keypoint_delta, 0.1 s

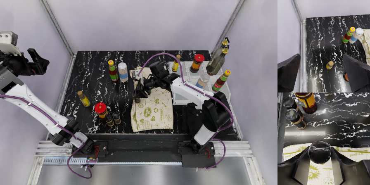R -24 769 455, -87 49 -5, -3 5 100, 40. L -425 476 440, 9 30 95, 100 -1 -9, 86. Camera 951, -1 86 51, 100 1 0

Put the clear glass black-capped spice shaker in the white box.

R533477506489487580497481500
